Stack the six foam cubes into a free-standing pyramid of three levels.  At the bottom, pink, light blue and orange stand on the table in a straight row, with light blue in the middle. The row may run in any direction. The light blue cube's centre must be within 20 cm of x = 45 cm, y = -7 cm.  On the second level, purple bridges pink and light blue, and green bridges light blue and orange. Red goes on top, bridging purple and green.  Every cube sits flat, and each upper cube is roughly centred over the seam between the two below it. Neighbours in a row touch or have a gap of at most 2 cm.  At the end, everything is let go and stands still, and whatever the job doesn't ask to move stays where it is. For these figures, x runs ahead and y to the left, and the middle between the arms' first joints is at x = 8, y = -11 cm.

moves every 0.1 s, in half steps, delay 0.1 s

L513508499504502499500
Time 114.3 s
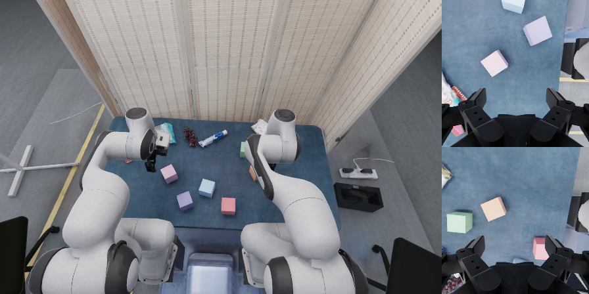C558 R555730374501600502502502400085e554648254 L430735372498600496496496400085e428648256

L524516499508504500500
L554544496507506499500
L571564493503506500500
L588588496500508500500
L589598501500510500500
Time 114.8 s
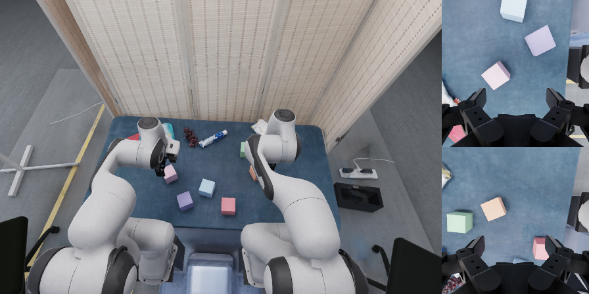C558 R555730374501600502502502400085e554648254 L444747370498600500490500401085e428647259

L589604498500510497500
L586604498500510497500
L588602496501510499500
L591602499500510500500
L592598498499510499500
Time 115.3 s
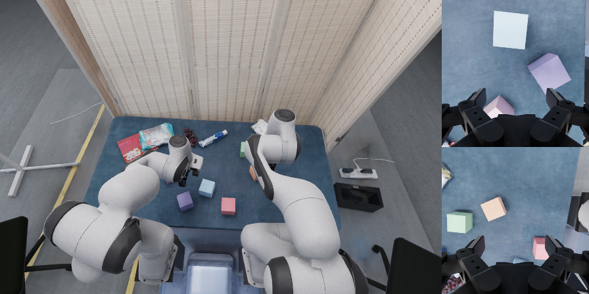C558 R555730374501600502502502400085e554648254 L466774369498600500479500402085e432641281

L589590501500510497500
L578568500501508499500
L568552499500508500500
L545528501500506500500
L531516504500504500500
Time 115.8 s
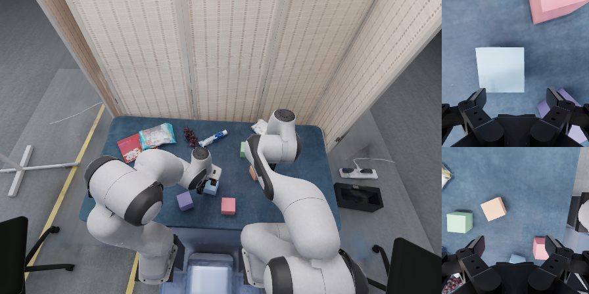C558 R555730374501600502502502400085e554648254 L485790368500600500471500404085e440641304

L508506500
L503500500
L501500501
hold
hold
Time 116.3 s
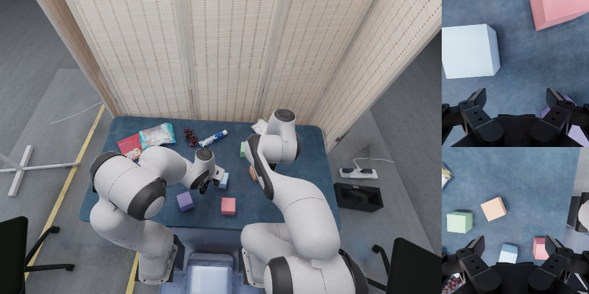C558 R555730374501600502502502400085e554648254 L486791368499600500470500404085e441642307

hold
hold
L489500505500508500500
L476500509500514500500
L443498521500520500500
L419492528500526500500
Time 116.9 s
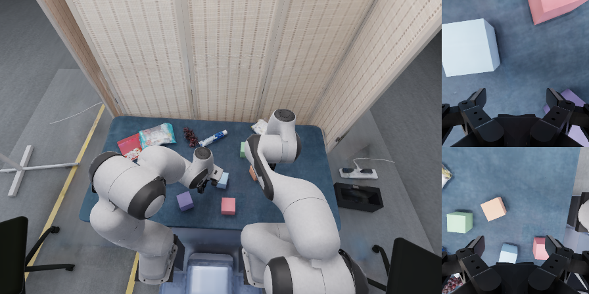C558 R555730374501600502502502400085e554648254 L482791370499600500462499408085e440642307

L394488537501530499500
L386486540500534500500
L382488541500536500500
L383488542500538500500
L389490543500536500500
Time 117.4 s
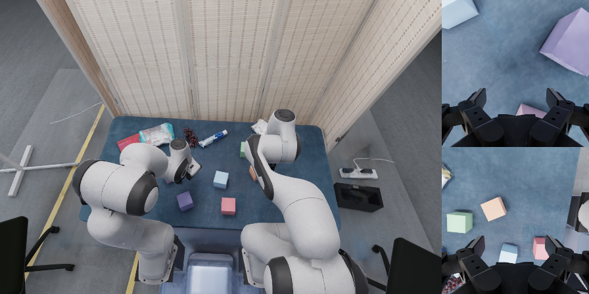C558 R555730374501600502502502400085e554648254 L452788381499600501435500424085e434641306

L394494540499536499500
L416504533499532499500
L433514525500528500500
L467518515500524500500
L483518508500518500500
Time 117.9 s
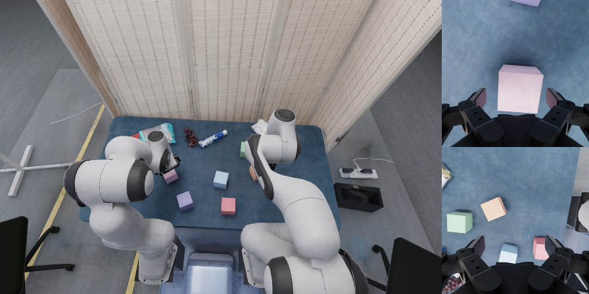C558 R555730374501600502502502400085e554648254 L432789388500600500416500445085e430642310

L496510504500508500500
hold
hold
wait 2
L500512500
L500528500
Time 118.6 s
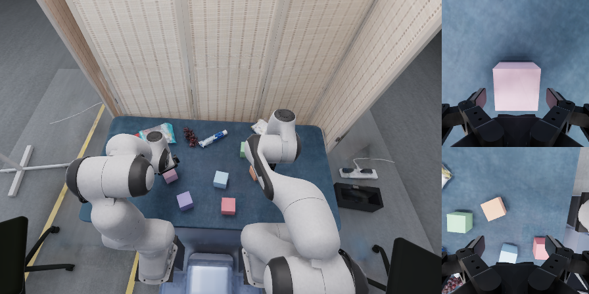C558 R555730374501600502502502400085e554648254 L431791389500600500415500448085e430643314

L500544500
L500548500
L500530503501500499463
L500514503501500499463
L500502503500500500466
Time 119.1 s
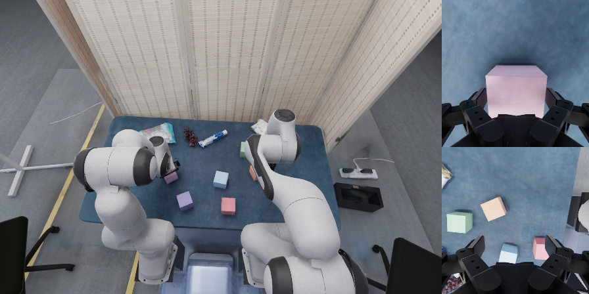C558 R555730374501600502502502400085e554648254 L431799388500600500415500448073e430645322

L501502501500500500475
L503502500500500500483
L501502499500500500484
L500502500500500500485
R501512507497496500500 L501490499500500500460
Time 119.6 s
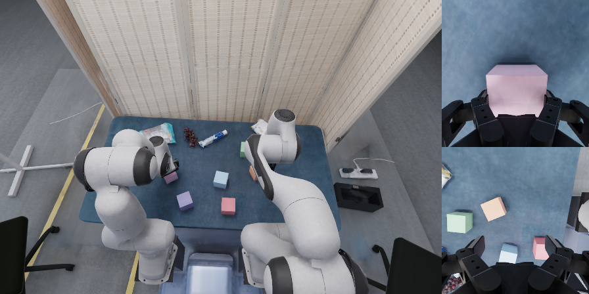C558 R555730374501600502502502400085e555647256 L431799389500600500415500448063e430645320

R501524513497492500500 L503478500500500500460
R504560527497488500500 L524464499500490500460
R503586535500486500500 L545458495500480500490
R505616540500484500500 L586468492500470500490
R505624543501482501500 L609478490499464501490
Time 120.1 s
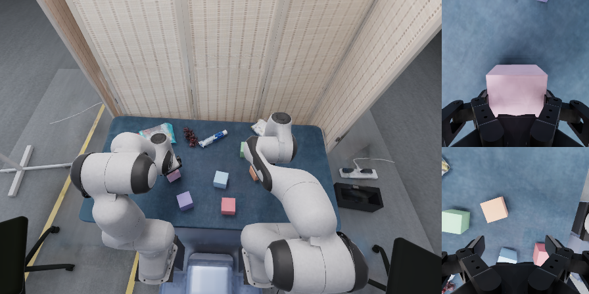C558 R556747380501600500513500401085e555643269 L440792388500600501423500436063e432643315

R505626543501482501500 L623490490499458501490
R506626541501480501500 L625494494500454500490
R505622540500480500500 L615500496500454500490
R503616541500482500500 L610504494499454501490
R502592540501484501500 L589502498499458501490
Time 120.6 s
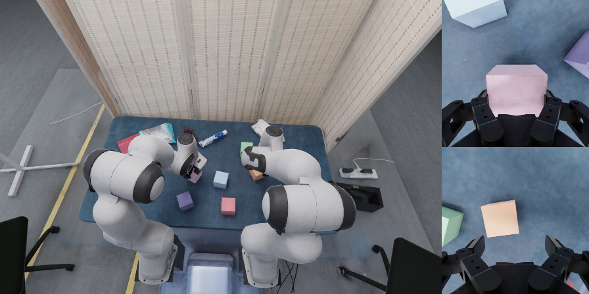C558 R558779389501600500530500405085e555641298 L472791386500600500455500411063e438644315

R502572537501484501500 L572498500500462500490
R502542526501488501500 L541500500500470500490
R502526520499490501500 L526500498500478500490
R498510510 L511500500499488501490
R498502504 L503498503
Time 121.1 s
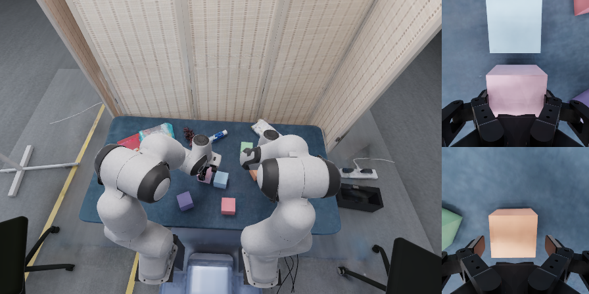C558 R558790395500600500539500408085e555644316 L483791385500600500479500402063e442645317

hold
hold
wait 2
R500514500 L507512499
R500528500 L518522496
R500542500 L520536498
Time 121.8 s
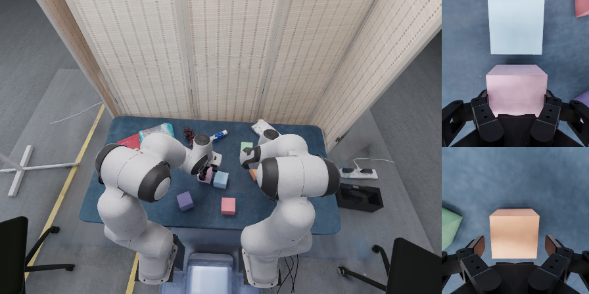C558 R558792395500600499539500408085e554645318 L484793385499600499479499402063e443646319

R500546503 L513538499
R498530504501500499463 L503526503
R500516506501500499463 L500514503
R500502503500500500467 L503502503503500500522
R501500501500500500476 L501502501503500500522
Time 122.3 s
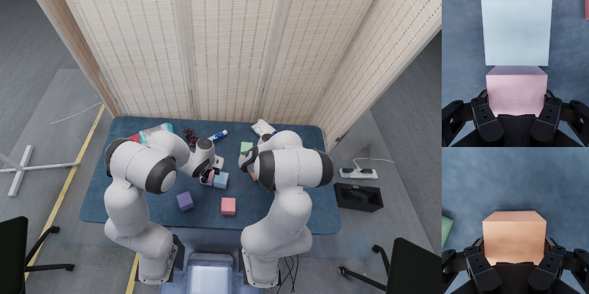C558 R558799395500600500540500408066e554648324 L486798385499600500479499402063e445648324

R501500501500500500482 L501502499500500500522
R501500501500500500483 L501502499500500500516
R501500501500500500484 L500500500500500500507
hold
hold
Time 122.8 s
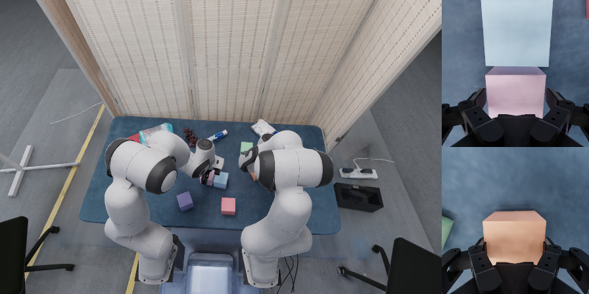C558 R558799395500600500540500408064e554647323 L486799385499600500479500402085e445648323

R500490500 L500488500
R500478500 L500476500
R485462490500512500490 L496456493500498500500
R468456478500522500490 L492448486500494503500
R432468455500530500490 L469456455501484507500
R409480443500536500490 L451466434501476510500
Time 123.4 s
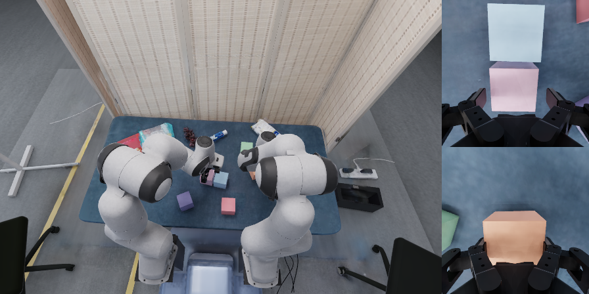C558 R552791391499600500526500403064e553644315 L484789383497600500485500401085e441644313

R402494438501540499490 L431476408500468514500
R409498445501542499490 L425478401501464516500
R429500457501542499490 L426486402501462518500
R441500465500540500490 L432496405501462518500
R462498478501530499490 L444506427497464517500
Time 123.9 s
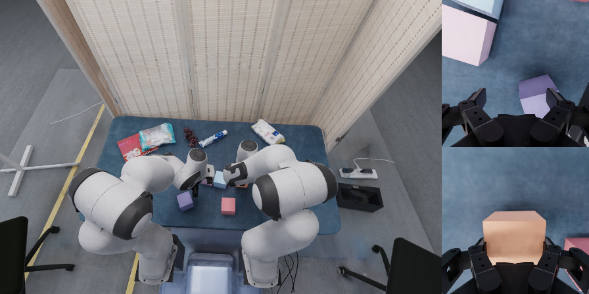C558 R530790378500600500488500401064e550642306 L466786358483599497518500402085e435640293

R476500484500524500490 L456512445497466514500
R492500494500512500490 L475516468497472511500
L489518483498480510500
L497512497498490504500
L499504501
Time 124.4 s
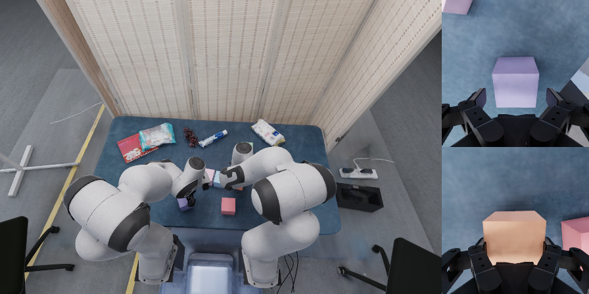C558 R527790377500600499479500402064e549641305 L460789350476597490539500408085e434640289

hold
hold
hold
hold
hold
hold
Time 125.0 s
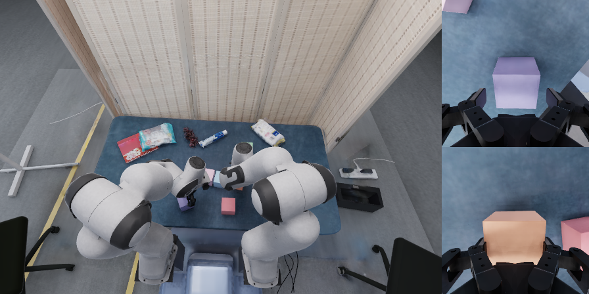C558 R527790376500600499479500402064e549641305 L460789350476597490539500408085e435640290

hold
hold
R490510501 L496516498
R480520505 L492530497
R480536505 L489548497
R486544505 L489552497
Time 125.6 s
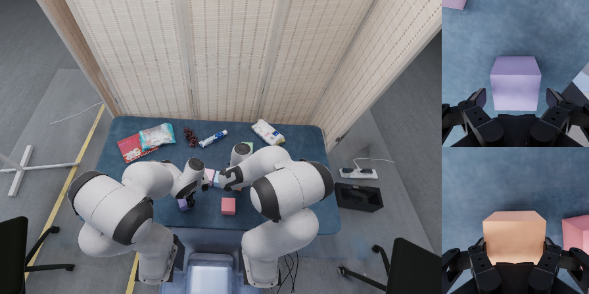C558 R524794377500600499479499402065e548642308 L458794349476597489539500408085e436640294

R497532503 L493536498501500501463
R500516503 L497518500501500501463
R501504504501500499519 L501504504501500501466
R500504503501500499519 L501502504500500500475
R499504501500502500519 L500502503500500500481
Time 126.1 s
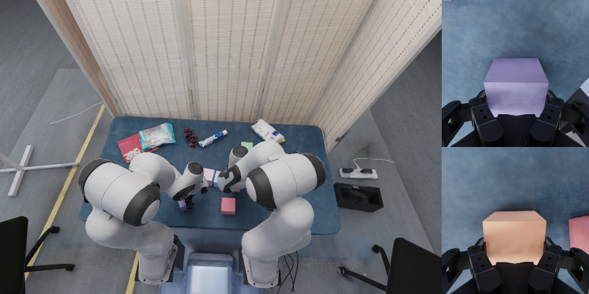C558 R524798377500600500479500402073e546644315 L457799349476596490539500408066e438641302

R500502500500502500512 L501502501500500500482
L501502501500500500482
hold
hold
hold
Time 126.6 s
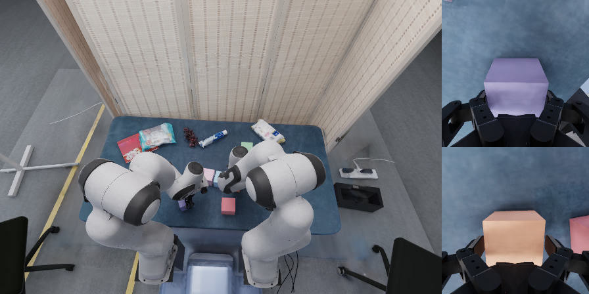C558 R524798377500600500478500402084e546644314 L457799349476596490539500408066e438641302

R500486500
R500470500
R513452499 L500486500
R527448496 L500474500
R572458497 L511438509500510500490
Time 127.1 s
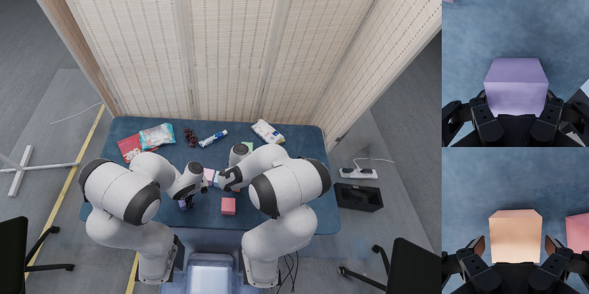C558 R526790377501600501478501402084e549642307 L457797350476597490539500408066e437641299

R608468500 L522416518500518500490
R637476499 L553412544500524500490
R637476499 L572426561497528500490
R637478499 L590452577496530501490
R639482500 L591464581497534503490
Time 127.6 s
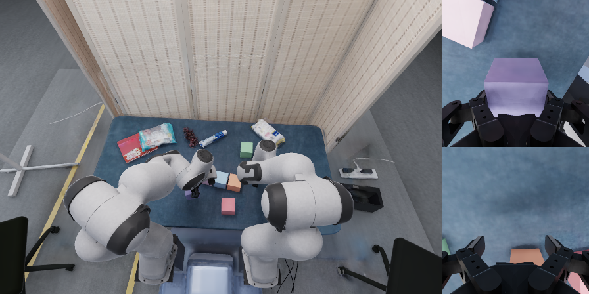C558 R559783377500600501478501403084e556640296 L472778362475597496517500401066e436640291

R637486499 L590476580499534501490
R632486502 L587480577499534501490
R609490501 L571484563499532501490
R590494502 L560488551499530501490
R554498501 L535492531499524501490
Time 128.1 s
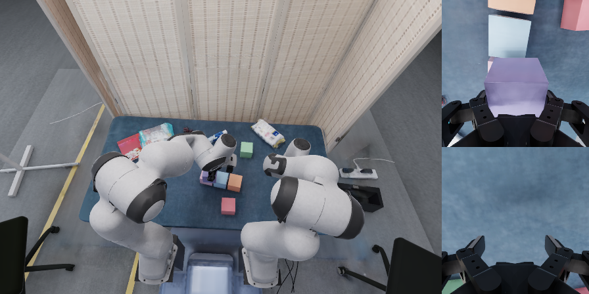C558 R590780377500600501478501403084e561640295 L492774381474597504486500401066e442642307

R535500502 L521494519500518500490
R513500502 L507496504500508500490
R504500502 L504496499
L502496496
L502496496
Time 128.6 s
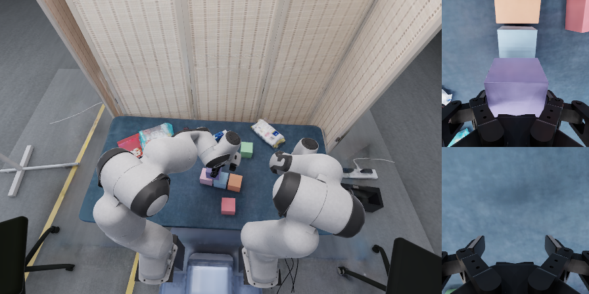C558 R594780378501600500478500402084e562640297 L495774384475597506479500402066e444643310

L500496497
L500496497
L500496497
hold
hold
hold
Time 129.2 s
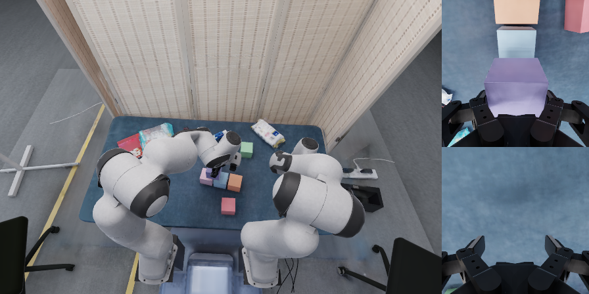C558 R594780378500600500478500402084e562640297 L495773383475597506479500402066e444643310

hold
L500514500
L499526501
L500538503
L500542503
L500528503
L500516503
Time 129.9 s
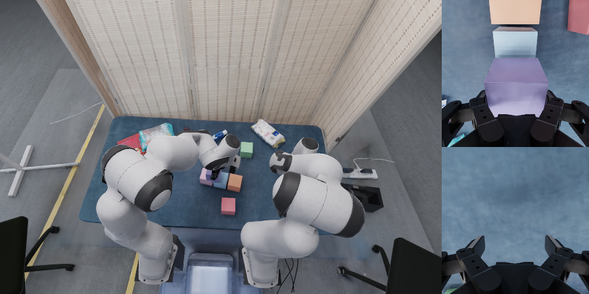C558 R594780378500600500478500402084e562640297 L495781383475597505479499402066e445644314

L501504504501500501519
L501504504501500501519
L503490503500500500519
L503476503500500500512
L506456506
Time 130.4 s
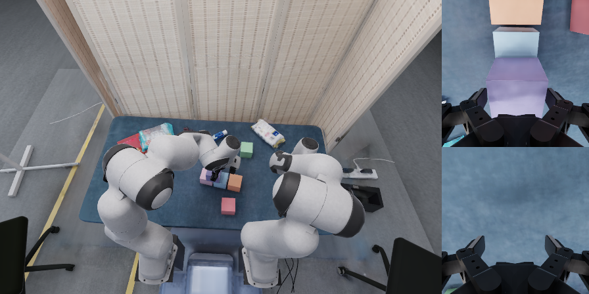C558 R594780378500600500478500402084e562640297 L495779383474597505479500402085e445645314

L507448507499500499500
L535460533497498494500
L558474558499496493500
L584496583497496491500
L594510590496496493500
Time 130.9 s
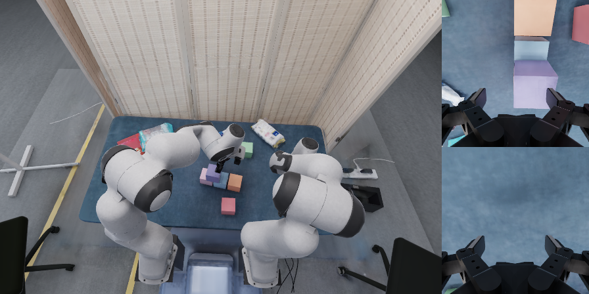C558 R594780378500600500478500402084e562640297 L506770394480598504481500402085e447647318

L595518594497494491500
L593522594499494490500
L591530593497494489500
L590538591497494489500
L587548586497494489500
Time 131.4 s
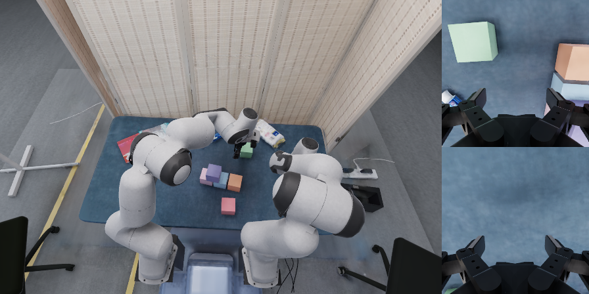C558 R594780378500600500478500402084e562640297 L530776417490599502486500401085e457662339

L580552578499494490500
L559552559497494491500
L544550546499494493500
L521538525499496493500
L510528513500498494500
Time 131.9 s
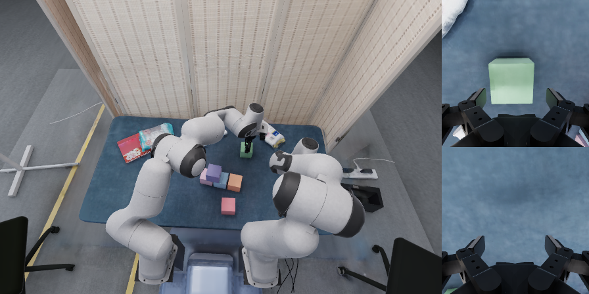C558 R594780378500600500478500402084e562640297 L544789431498600500491500400085e465679352

L501514501
L500506503
hold
hold
hold
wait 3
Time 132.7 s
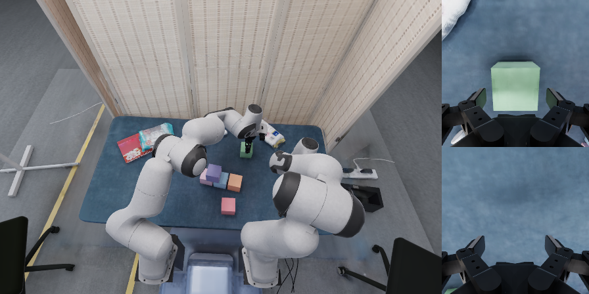C558 R594780378500600500478500402084e562640297 L544790431499600500491500400085e466682353

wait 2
L501514499
L503528500
L501540501
L500542503
L500526503500498500463
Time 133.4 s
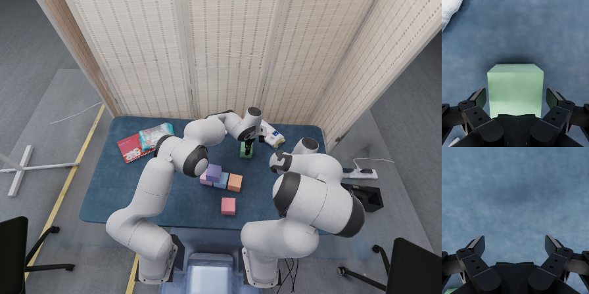C558 R594780378500600500478500402084e562640297 L544798431500600499491499400085e467685354

L501512501500498500463
L501500501501500501466
L499498499501500501475
L499500499500500500481
L499500499500500500481
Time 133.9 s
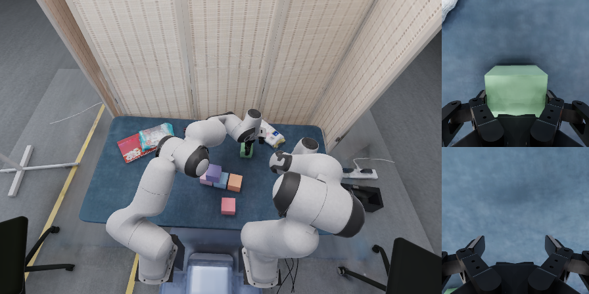C558 R594780378500600500478500402084e562640297 L544799431499600500491500400067e467685354

L497484497500500500460
L497468497500500500460
L485442470500502500460
L472428441
L451430403500504500490
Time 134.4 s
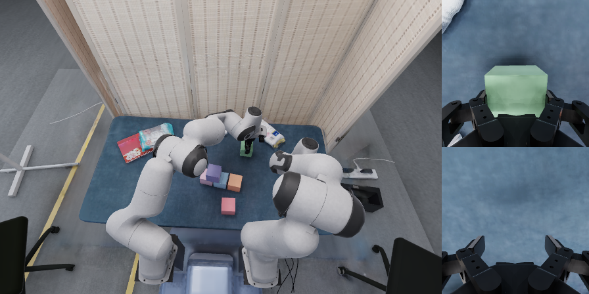C558 R594780378500600500478500402084e562640297 L542789426499600500490500401066e464677349

L443440388500506500490
L438458377499508499490
L439462378500508497490
L441466383501506499490
L441470383500506500490
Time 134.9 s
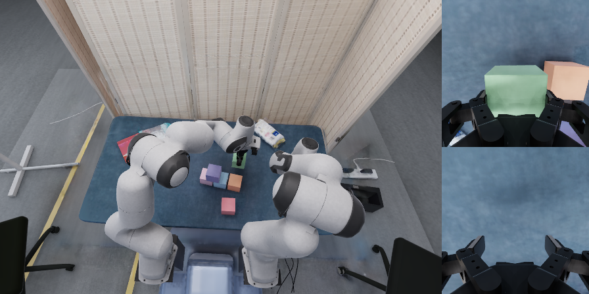C558 R594780378500600500478500402084e562640297 L527777397499600500484500401066e452654330

L454480400499506499490
L459484420500506497490
L474492453
L484494468500504500490
L496498487
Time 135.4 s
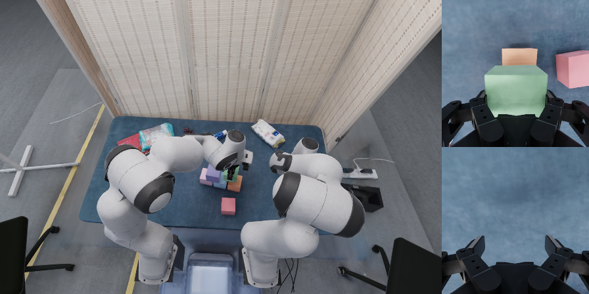C558 R594780378500600500478500402084e562640297 L518773379499600500479500402066e446645313

L499500496
hold
hold
L490510501
L482520504
L483536505
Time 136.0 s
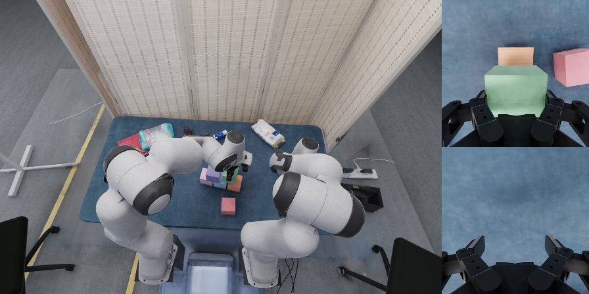C558 R594780378500600500478500402084e562640297 L516775378499600500479499402066e446645313

L493542504
L501532501
L501516501
L500502503503500500519
L500502500500500500519
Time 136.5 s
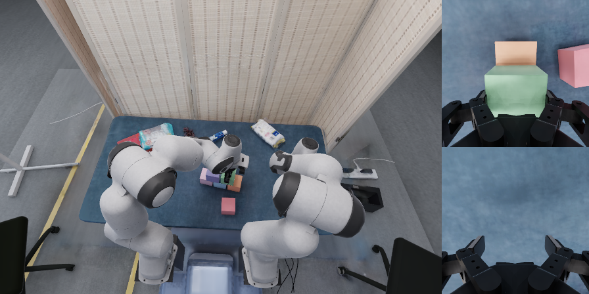C558 R594780378500600500478500402084e562640297 L515781379500600500478500402066e447646316

L500486500500500500519
L500470500500500500513
L500448489
L499442476500498500500
L497444433500494500500
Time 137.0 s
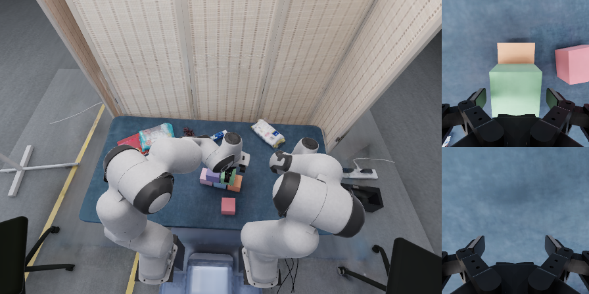C558 R594780378500600500478500402084e562640297 L516773377500600500479500402085e445644308

L498450400500492500500
L499480371500490500500
L499506371500488500500
L497560398500488500500
L500588425501488499500
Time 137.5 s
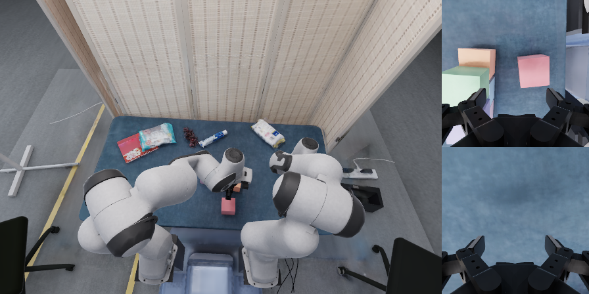C558 R594780378500600500478500402084e562640297 L515771349499600500488500401085e441641292

L502596462500488500500
L503588483500490500500
L504556502500492500500
L503536500501494499500
L501510501
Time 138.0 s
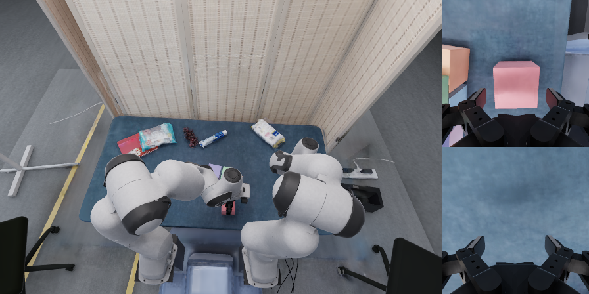C558 R594780378500600500478500402084e562640297 L515790343500600499497499400085e447642302

hold
hold
hold
L501516499
L501530499
L500544500
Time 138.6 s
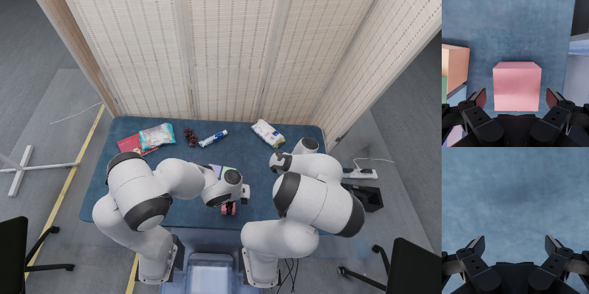C558 R594780378500600500478500402084e562640297 L515792342500600500497500400085e448644306

L501544504
L503528503500500500463
L504514499500500500463
L503502500500500500466
L501500501500500500475
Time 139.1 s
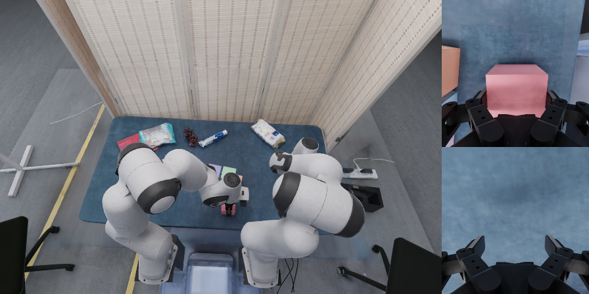C558 R594780378500600500478500402084e562640297 L515799343500600500497500400066e451646315

L501500501500500500482
L499500501500500500483
L499502501500500500484
L499488501500500500460
L500476500500500500460
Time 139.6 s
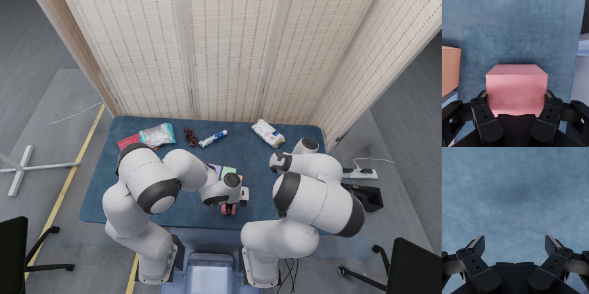C558 R594780378500600500478500402084e562640297 L515799343500600500497500400064e450645311

L499438501501502501460
L497412500501504501490
L493386507500506500490
L491378511499508501490
L488378531499508501490
